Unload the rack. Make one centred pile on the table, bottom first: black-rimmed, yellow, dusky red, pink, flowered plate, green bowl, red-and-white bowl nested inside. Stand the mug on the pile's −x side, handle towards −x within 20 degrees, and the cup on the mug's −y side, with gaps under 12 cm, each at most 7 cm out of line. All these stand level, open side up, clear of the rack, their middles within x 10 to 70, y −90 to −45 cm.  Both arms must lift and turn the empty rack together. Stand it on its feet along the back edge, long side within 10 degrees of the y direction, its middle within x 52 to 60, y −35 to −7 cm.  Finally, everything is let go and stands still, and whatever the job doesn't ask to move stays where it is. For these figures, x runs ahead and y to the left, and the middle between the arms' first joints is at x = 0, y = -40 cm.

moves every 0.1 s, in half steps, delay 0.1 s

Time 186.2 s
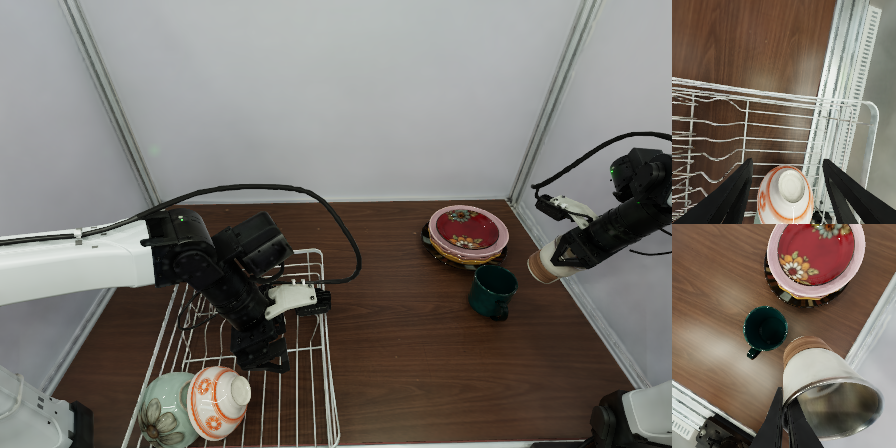C538 R605625372478593529585504553005 L477630328533595500520493402067

R522544517480498470496 L431532467506514536500
R514538512482496474496 L436528471506512534500
R509538511480496475496 L440526471505512532500
R505534504482498483496 L448522473502510527500
R505528501482498485496 L453518477503510524500
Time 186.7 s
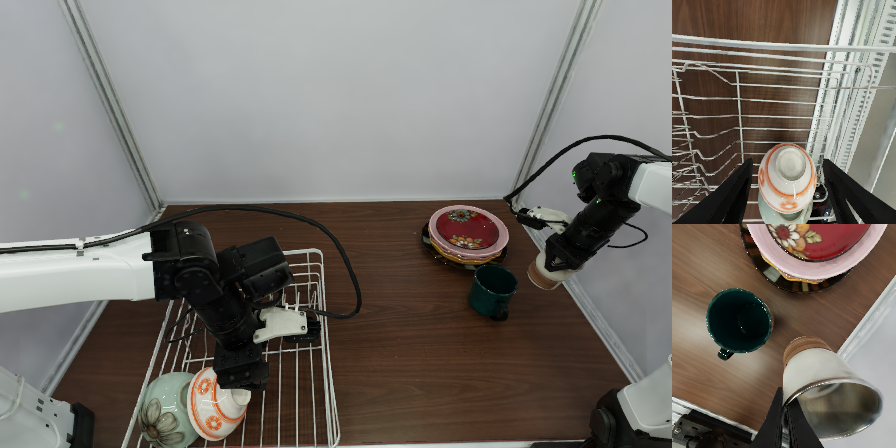C538 R607633376493598517582496557005 L470634324517599502515500401067

R505522497486500488496 L455516480502510522500
R501522497484498489496 L457516479501510521500
R497526490481498488496 L459516478501510521500
R498524489482498490496 L462516481500508519500
R499522487482500490496 L464514480500508519500
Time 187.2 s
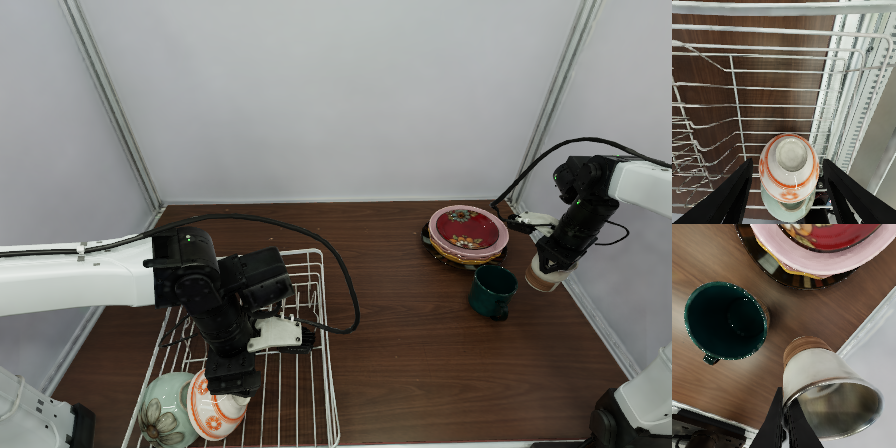C538 R606636378499599513579493561005 L466635323510599504512503401067

R500522484481500493496 L462516481500508519500
R500516484484502493496 L465514481499506517500
R500514481485502495496 L469514484498506515500
R501510478486504497496 L475512485498506513500
R503508477487504498496 L477510486497504511500
